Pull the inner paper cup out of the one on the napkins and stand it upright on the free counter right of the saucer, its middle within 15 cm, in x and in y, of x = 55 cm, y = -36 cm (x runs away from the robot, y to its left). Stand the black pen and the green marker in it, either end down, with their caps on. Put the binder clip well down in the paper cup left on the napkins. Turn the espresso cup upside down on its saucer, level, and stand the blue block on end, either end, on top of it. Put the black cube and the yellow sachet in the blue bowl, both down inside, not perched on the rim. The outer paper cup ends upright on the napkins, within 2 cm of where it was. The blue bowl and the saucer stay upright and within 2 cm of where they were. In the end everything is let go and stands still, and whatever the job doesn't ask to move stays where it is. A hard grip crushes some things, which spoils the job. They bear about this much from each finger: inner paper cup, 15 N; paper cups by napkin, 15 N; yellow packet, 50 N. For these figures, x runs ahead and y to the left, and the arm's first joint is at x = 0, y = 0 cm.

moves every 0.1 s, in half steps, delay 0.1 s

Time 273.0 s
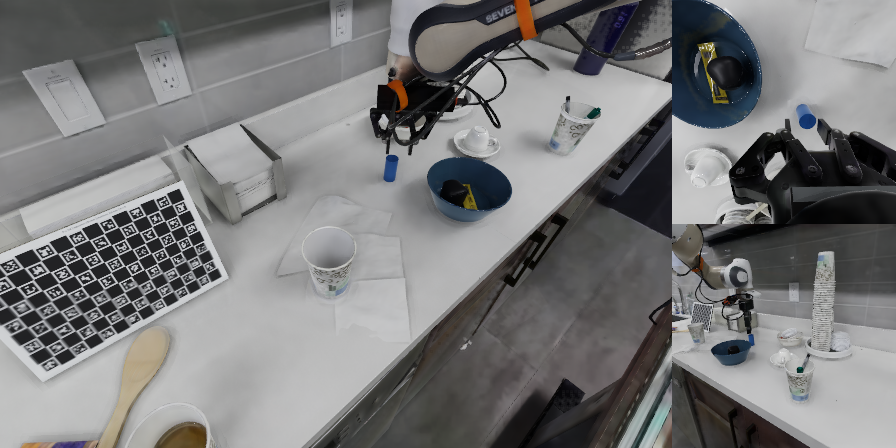C547 R538617415502600499400502508045e625511345

R480538510
R480536510
R480528510
R480528510
R480528510
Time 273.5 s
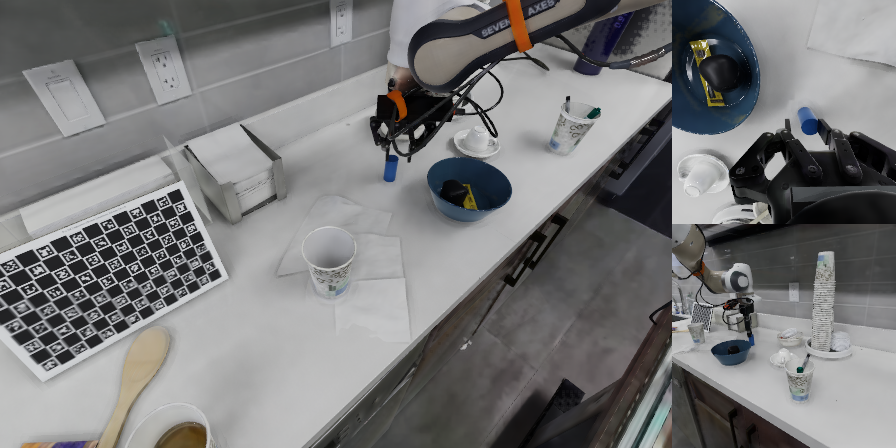C547 R538621415502600498400502508045e625512346

R480532510
R482532509
R482532509
R484532509
R484532509
R484532509
R484532509
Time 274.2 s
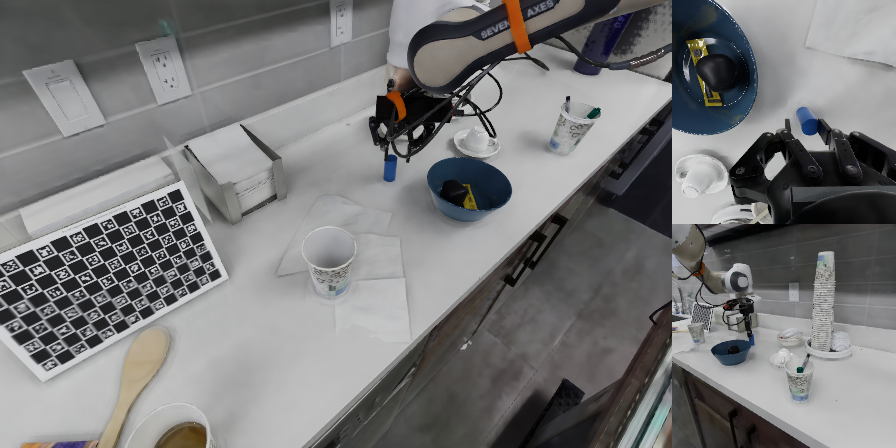C547 R537621415501600499400501508045e625513346

R488532508
R491532507
R494530508
R494530508
R494530508
R494526508
R494520508
R494510508
R494502508
R494494508
R494484508
R494480508
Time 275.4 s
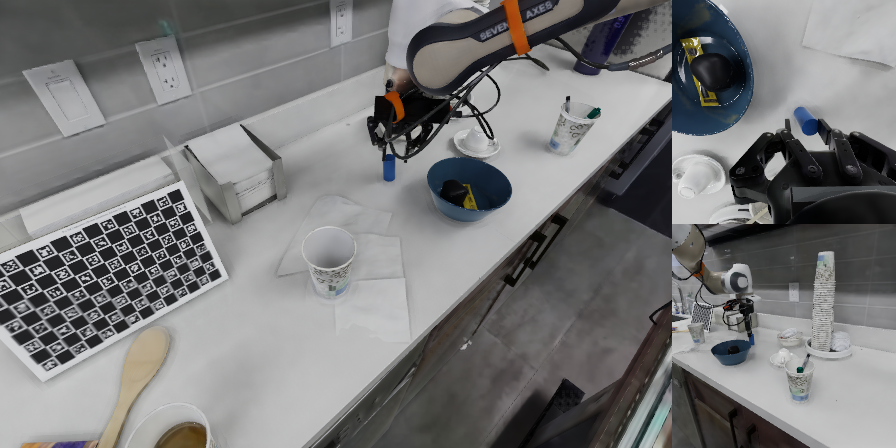C547 R536622415500600500400500508045e624513346

R494474508
R493474506
R493478506
R495480504
R494484502
